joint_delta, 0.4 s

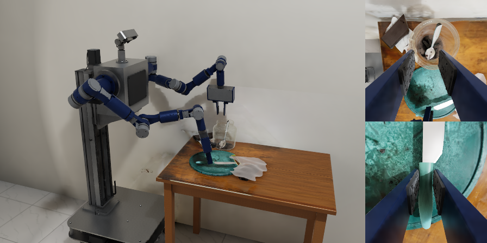R joints -52 118 82 -56 -16 85 -2, 519 -16 47, 22 10 -97, 40 -92 0, 18. L joints 1 122 -119 -48 -122 -129 98, 506 262 236, 0 26 -97, 100 -1 0, 33. Camera 947 -1614 875, -32 88 -34, 94 34 0

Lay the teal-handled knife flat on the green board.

R496499502530495462509482 L500500500500500500500499
